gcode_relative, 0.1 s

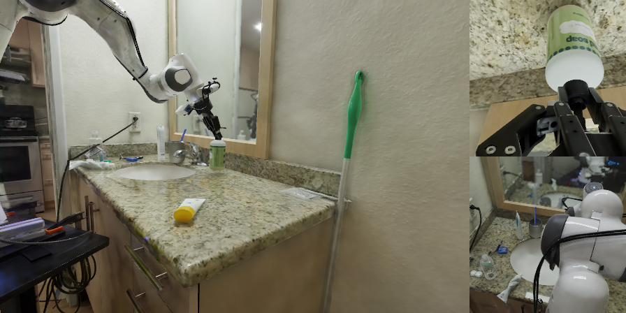R 634 -394 164, 35 -34 -88, 67 74 -2, 27. Camera -269 -847 228, 91 38 -15, 39 -92 3

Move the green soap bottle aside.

G91 G1 X0.8 Y0.4 Z-2.1 A0.1 B0.1 C0.5 S0.4
